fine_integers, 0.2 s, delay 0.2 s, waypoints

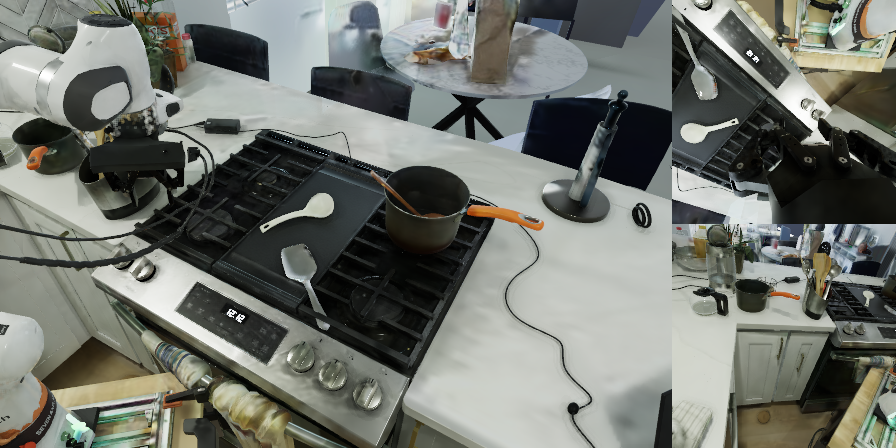R 270 266 251, -7 4 -100, -100 -7 7, 62. Camera 521 -475 820, 11 73 -67, 99 -14 0
26980,26646,25146,22773,-21342,-1253,6248

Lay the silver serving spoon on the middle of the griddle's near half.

33425,24191,23985,22536,-21664,-1381,6308
